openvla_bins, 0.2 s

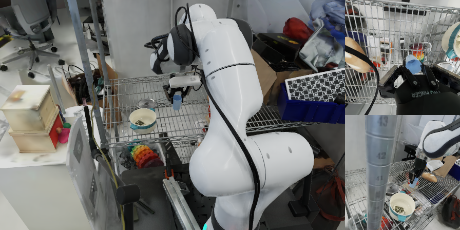R 22 -70 1318, -2 76 64, -97 15 -20, 48. Camera 858, 0 -76 -64

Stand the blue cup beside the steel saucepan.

128 128 128 128 128 128 24
